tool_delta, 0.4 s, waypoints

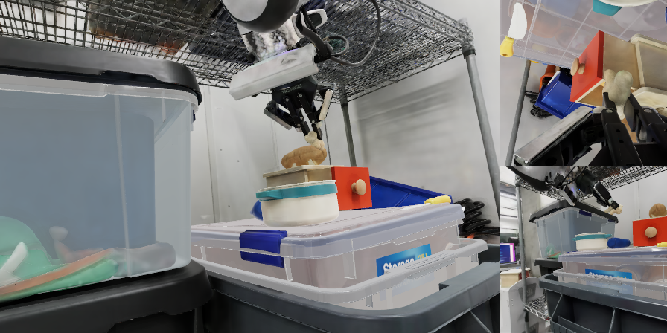R 132 -121 552, 39 72 58, -85 3 53, 16. Camera 291, 1 -13 99, 100 9 0

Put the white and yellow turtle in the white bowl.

R564502482484523484501
